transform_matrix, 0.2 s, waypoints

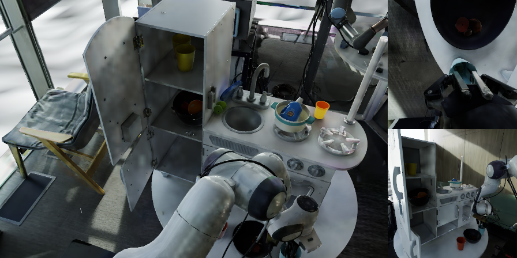R 474 -318 -382, -1 0 -100, 100 3 -1, 33. Camera -215 -183 853, 68 26 -69, 36 -93 0
matrix: -0.028 1.000 -0.012 0.474 1.000 0.028 0.000 -0.318 0.001 -0.012 -1.000 -0.382; gripper: 0.033

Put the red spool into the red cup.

matrix: -0.017 1.000 0.000 0.476 1.000 0.017 0.002 -0.319 0.002 0.000 -1.000 -0.373; gripper: 0.040
